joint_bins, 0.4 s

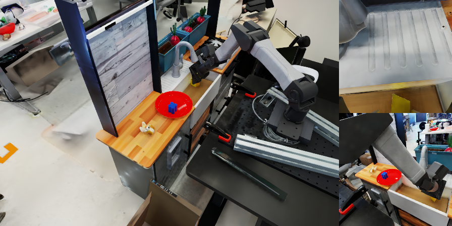R joints -31 168 107 10 -18 -19, 508 -259 55, 67 -4 -74, -9 -100 -2, 48. Camera 90 680 880, 37 -57 -74, -84 -54 0

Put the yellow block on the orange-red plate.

128 138 138 127 128 128 167
